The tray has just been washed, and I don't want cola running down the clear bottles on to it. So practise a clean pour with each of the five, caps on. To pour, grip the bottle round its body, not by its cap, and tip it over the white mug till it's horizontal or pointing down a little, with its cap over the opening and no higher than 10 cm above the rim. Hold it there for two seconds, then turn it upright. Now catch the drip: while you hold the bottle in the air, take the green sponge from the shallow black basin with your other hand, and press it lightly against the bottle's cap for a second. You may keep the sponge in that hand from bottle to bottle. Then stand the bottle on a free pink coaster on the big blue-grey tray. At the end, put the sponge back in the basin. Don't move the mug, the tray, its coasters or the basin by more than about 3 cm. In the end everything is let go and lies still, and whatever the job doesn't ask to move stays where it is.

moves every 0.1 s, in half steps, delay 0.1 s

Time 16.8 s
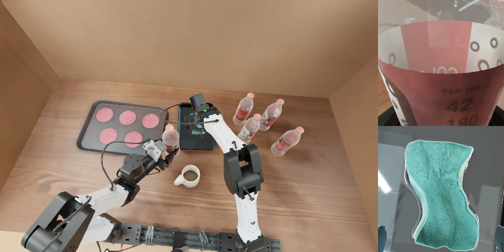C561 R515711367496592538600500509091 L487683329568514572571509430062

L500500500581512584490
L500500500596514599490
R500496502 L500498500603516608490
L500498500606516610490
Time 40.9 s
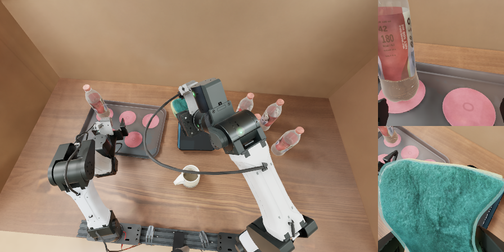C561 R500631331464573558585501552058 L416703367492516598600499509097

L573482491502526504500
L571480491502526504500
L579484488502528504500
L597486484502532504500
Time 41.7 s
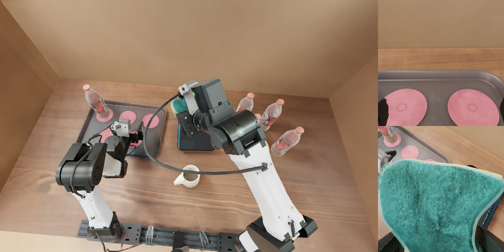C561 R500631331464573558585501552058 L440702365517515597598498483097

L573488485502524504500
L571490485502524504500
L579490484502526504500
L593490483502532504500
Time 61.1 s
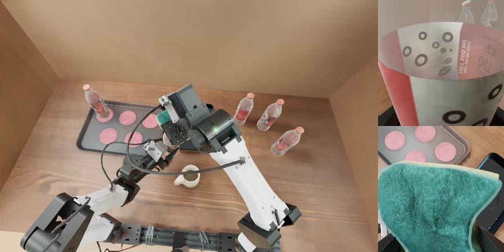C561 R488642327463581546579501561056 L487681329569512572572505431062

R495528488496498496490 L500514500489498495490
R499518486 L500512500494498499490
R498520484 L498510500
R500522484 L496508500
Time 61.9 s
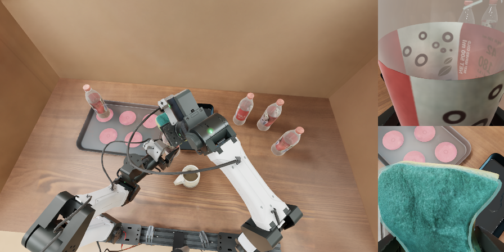C561 R488646327463581546579501561056 L488683329569513572572501431062

R498520484496496496490 L496502498
R498518484496498496490 L496502500
R498518484496498496490 L496502500
R499516488496498496490
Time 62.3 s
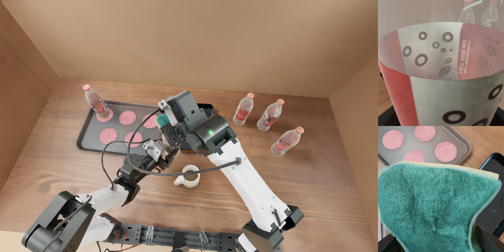C561 R488646326463581546579501561056 L488683329568513572572500431062

R497514492
R498510496
R500508496
R500508498 L502496500
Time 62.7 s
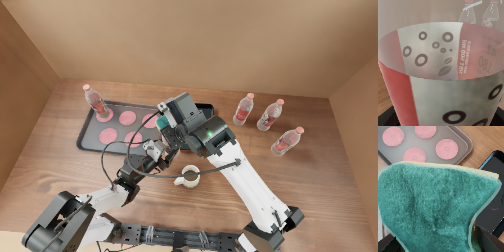C561 R488647325464581546579501562056 L487684329568514572573500431062

R500506498 L502496500
R500506500
R500506500
R500506500
R500506500
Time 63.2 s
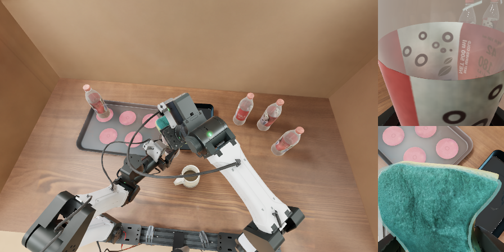C561 R488647325464581546579501562056 L487684329568514572573500431062

R500506500
R500504500
R500504500 L500496500
R500504502 L500496500
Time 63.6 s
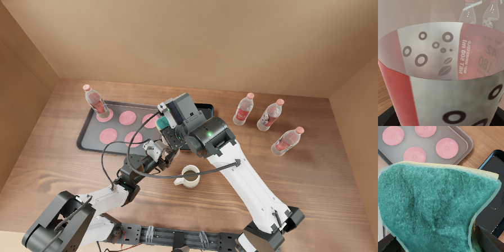C561 R488647325464581545579501562056 L487684329568514572573500431062

L500496500
hold
L500496500
hold
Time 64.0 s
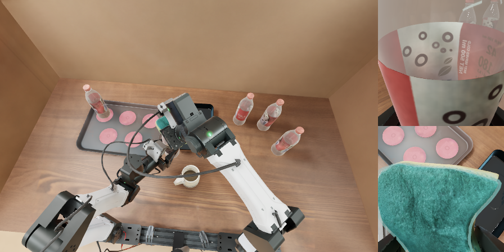C561 R488647325464581545579501562056 L487684329568514572573500431062

hold
hold
R500496500 L485500514500492498490
R500488500 L469502529500486498490
R500474504 L448506547500476498490
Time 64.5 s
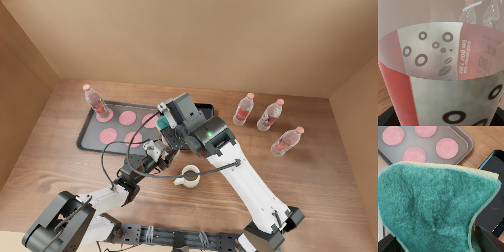C561 R488647325464582545579501562056 L486684330567514573573500432062

R501464510 L432512561500468500490
R499452514507502505490 L426518566496464500490
R506444518511504509490 L427522570494462501490
R510432521517506512490 L429524570494462501490
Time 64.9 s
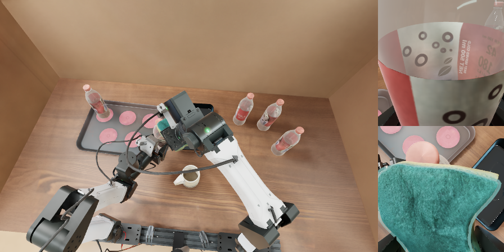C561 R489648323468586540579501562056 L475683339554510584584501446062

R514424523520508514490 L428532568492462501490
R519424524520508514490 L426536566490462501490
R525426528520510516490 L424536566490462501490
R527430527520510516490 L424534566492464501490
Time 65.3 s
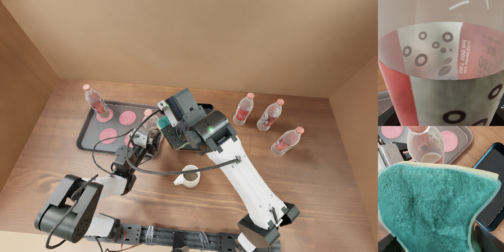C561 R491644325467584543580501561056 L464685349537510592593501463062

R529428525522510516490 L424534564492464501490
R530422523524510516490 L424536564492462501490
R532418521524510516490 L426536562492462501490
R536414518526510517490 L424538562492462499490
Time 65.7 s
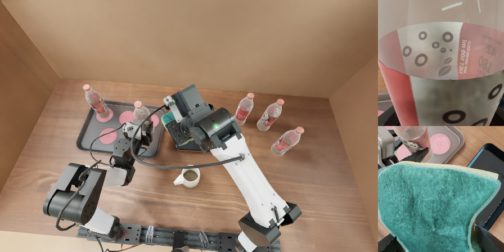C561 R494644328468584545582501557056 L453686359520510598598502480062

R536408516528510519490 L422538562492462499490
R537406512528510519490 L420538560492462499490
R535416507526508516490 L423538558492464499490
R529426505522508514490 L427538554490464499490
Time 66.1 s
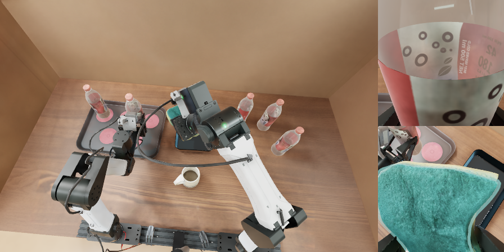C561 R498639330467580551584501554056 L442688369501509600600501499062

R521438504519506512490 L425544554490464499490
R519442504517504510490 L423550554490462499490
R516442502517504510490 L421558554488462499490
R516442502517504510490 L439554536488472499490
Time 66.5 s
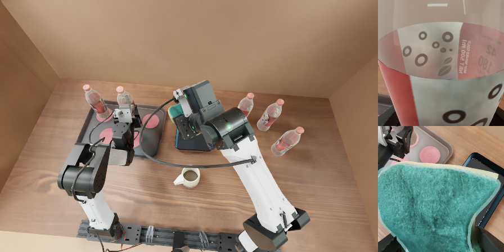C561 R498639331467579551585501553056 L431690379484508598599500516062

R516442500517504510490 L448558527488476499490
R516442500517504510490 L456560525488478499490
R512446499515502511490 L460564526488480499490
R508458499513502507490 L468558517488484499490
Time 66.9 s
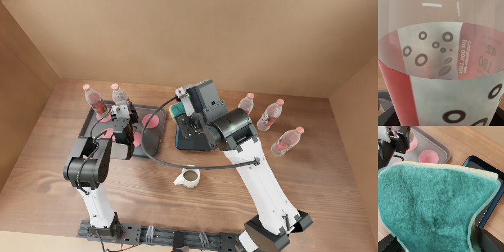C561 R500635331466576555585501552056 L425694384474509596597500526062

R502472502509500505490 L475558509490488501490
R498486502 L480556504490492501490
R498494502 L484558504490494499490
R500496502 L486558501488494499490
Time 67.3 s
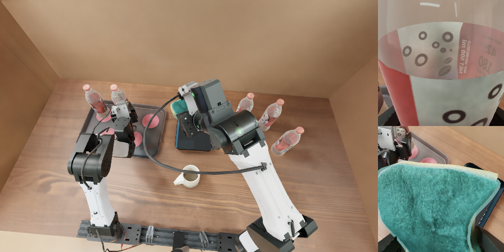C561 R500632331465574557586501552056 L423698385470510595596501530062

R500496500 L488552503490496499490
L488550503492496501490
L488552501492496501490
L488550501490496501490
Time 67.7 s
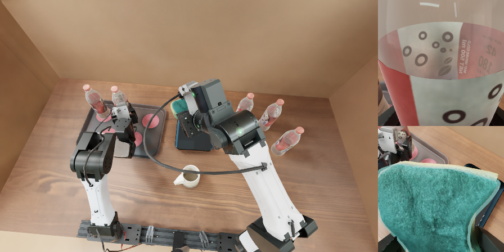C561 R500632331465574558586501552056 L423700385470509595595500530062

L490546499488496501490
L490538501490496501490
L490536501490496501490
L490536501490496501490
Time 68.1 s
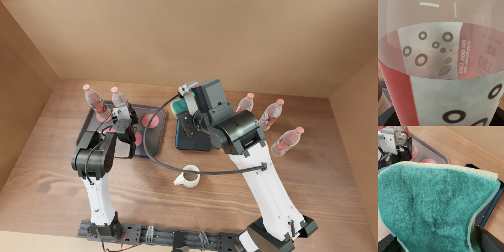C561 R500632331465574558586501552056 L423701385469509595595500531062

L492538499490498499490
L492534497490498499490
L496524498494498501490
L498512498
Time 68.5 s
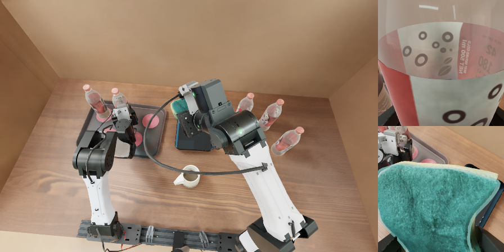C561 R500631331464573558586501552056 L421705385468513594595502532062

L500506500
L500506500
L500506500
L502506498
L502506498
L502506498
L500506498
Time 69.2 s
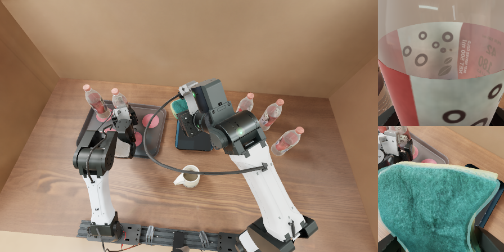C561 R500631331464573558586501552056 L421705385468512594595502532062

L500506498
L502504498
L500504498
L502504498
L502504498
L500504498
L500504498
L500504498
L502504498
L500504498
L500504498498500500537
L500504498498500500537
L500502500498502500522
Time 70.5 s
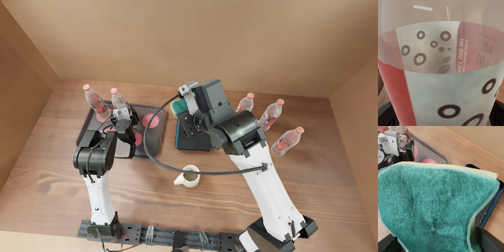C561 R500631331464573558586501552056 L421705385467512594595502533097

hold
hold
hold
L510494479
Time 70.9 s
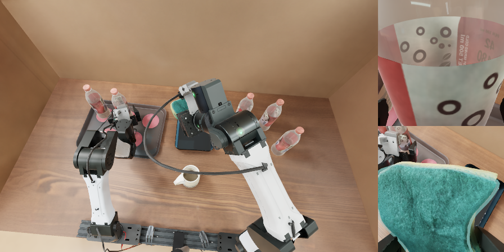C561 R500631331464573558586501552056 L421706385467513594594502533097

L516490458
L528480437
L540452434508504499500
L541436448512504499500
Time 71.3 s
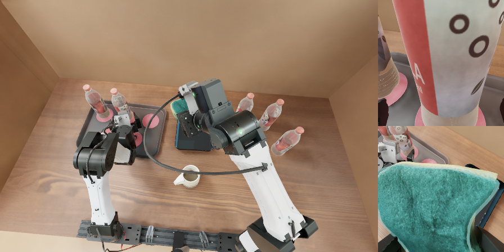C561 R500631331464573558586501552056 L424710375469519593595505531097

L548440455512506497500
L556448458512508497500
L551454467510508497500
L560456478510512495500
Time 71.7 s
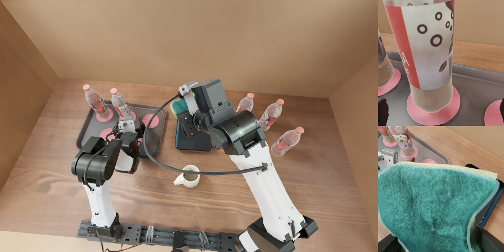C561 R500631331464573558586501552056 L433707368475518595597505525097

L569454485510514495500
L573460487510516495500
L578464492508518495500
L578466496506518495500
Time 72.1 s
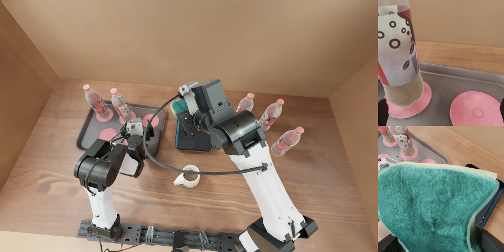C561 R500631331464573558585501552055 L444705366484518597599504516097

L586464499506522495500
L567456505509516493500
L569450511511518493500
L582446514511520491500
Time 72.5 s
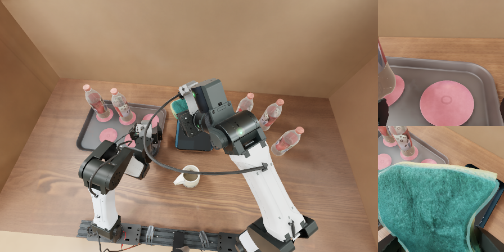C561 R500631331464573558585501552055 L455707365492521597600506507097

L600446514511526491500
L580444512511522491500
L578446512511522491500
L586448511511524491500
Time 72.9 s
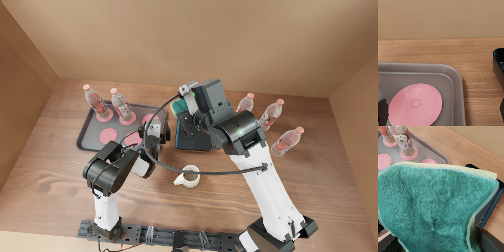C561 R500631331464573558585501552055 L466706365502523597600506496097

L604444514511528489500
L583452510509524491500
L581458508507524491500
L587462509505524493500
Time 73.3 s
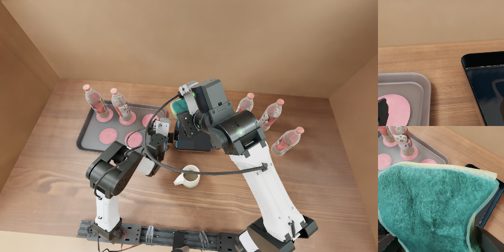C561 R500631331464573558585501552055 L478703366513522597599504485097

L605460509505528493500
L583464506507524493500
L581474504505524493500
L587484505502524496500
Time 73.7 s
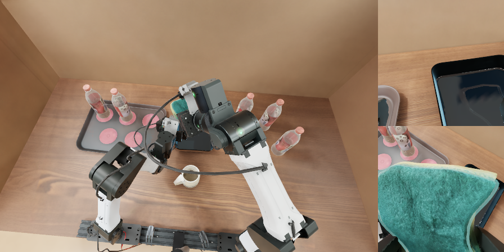C561 R500631331464573558585501552055 L490700367524520595597503475097

L605482505502530498500
L585480502504524496500
L583480502504524496500
L589484503502526498500
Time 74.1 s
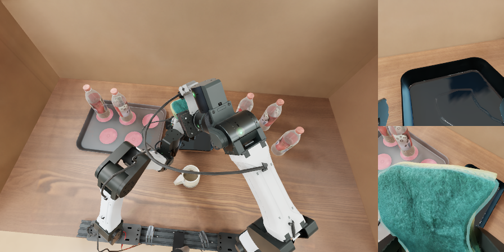C561 R500631331464573558585501552055 L502699368534521591593502464097

L605482502502530498500
L584480500504524498500
L584480498504524498500
L590484499504526498500
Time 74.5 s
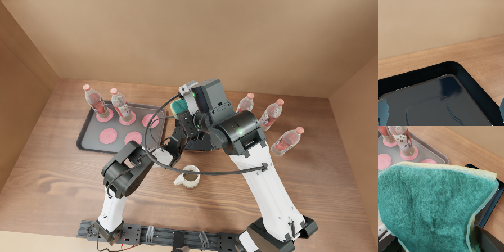C561 R500631331464573558585501552055 L514699368544522587589501455097

L604484500504530498500
L584484496504526498500
L584484494506526497500
L590484497506526497500
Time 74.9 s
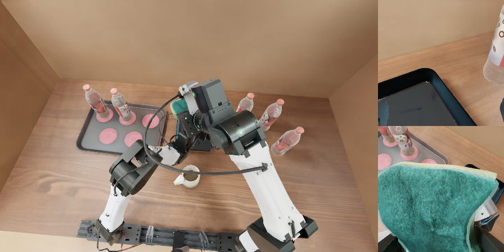C561 R500631331464573558585501552055 L526699369554522581584500445097

L606486495506528497500
L584486492506524497500
L584488492508522497500
L586492497508522495500
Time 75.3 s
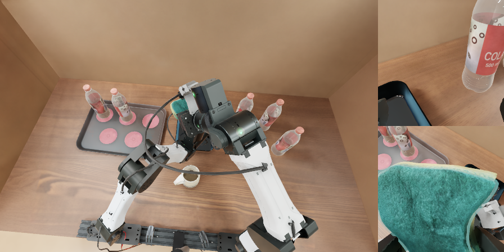C561 R500631331464573558585501552055 L538699369562521576578500437097

L590496497508522495500
L582498492508520495500
L568498495508516495500
L556496500508512495500
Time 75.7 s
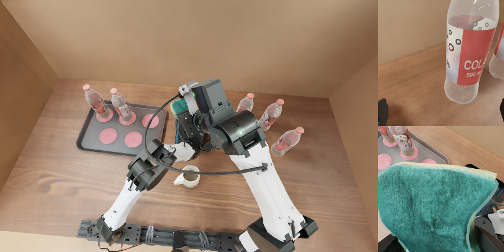C561 R500631331464573558585501552055 L549701370568518571572500431097

L549496503508510497500
L542496502506508497500
L538494500506508497500
L538494498506508497500
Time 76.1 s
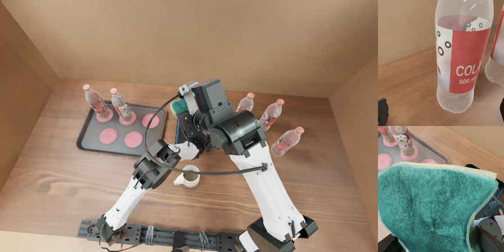C561 R500631331464573558585501552055 L553703371569516570571500430097

L534492497506506497500
L532496497506506497500
L530496499504506498500
L526496501504504498500
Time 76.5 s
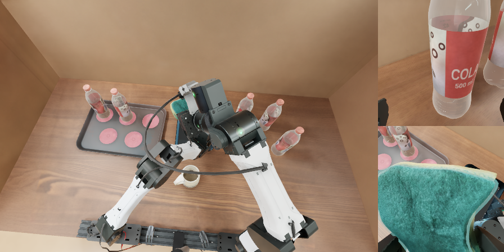C561 R500631331464573558585501552055 L556704372570515570571500429097

L522492500504504498500
L520490496504504498500
L518488496504504498500
L518488496504504498500
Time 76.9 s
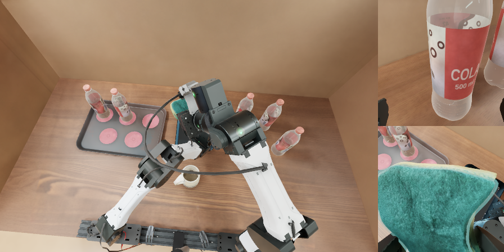C561 R500631331464573558585501552055 L557704373570515570571500429097

L518488496504504498500
L518490494504504498500
L514492495
L510496495
L506496497
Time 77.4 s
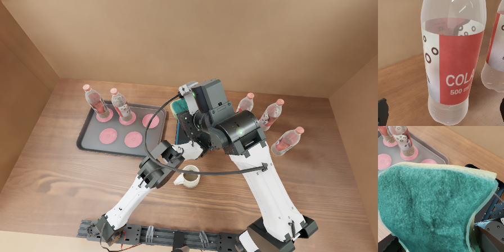C561 R500631331464573558585501552055 L559703372571514569570500429097

hold
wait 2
L520504514
L537508526
L532510521
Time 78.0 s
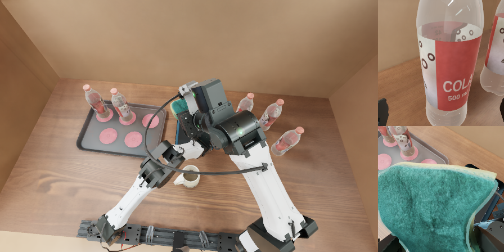C561 R500631331464573558585501552055 L562703375571513569569500428097

L528512519
L526510521
L525506526
L520506522
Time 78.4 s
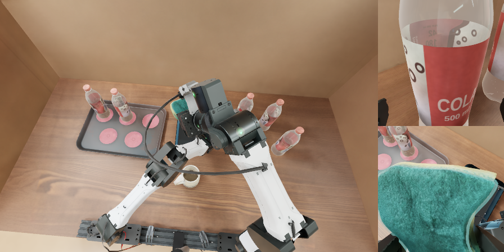C561 R500631331464573558585501552055 L567705378572513568569500428097

L516506517
L514504515
L511504513
L511504511
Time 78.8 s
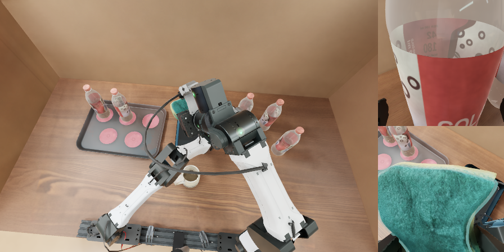C561 R500631331464573558585501552055 L570706381572513569569500428097

L511506511
L511506509
L507504505
L502504504
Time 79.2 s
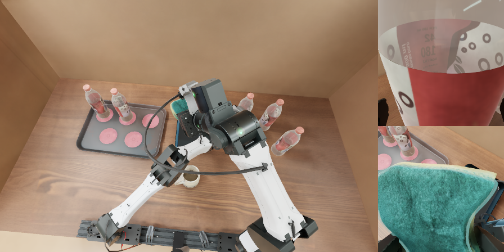C561 R500631331464573558585501552055 L572706382572513568569500428097

hold
hold
L498504502
L498504500
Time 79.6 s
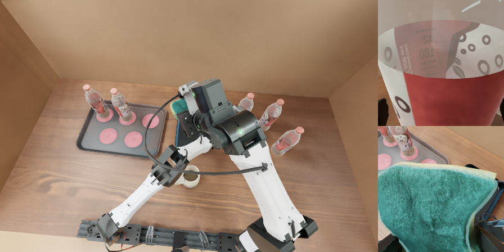C561 R500631331464573558585501552055 L572706382572513568569500428097

L498502502
L498502502
hold
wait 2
L498500500500500500460
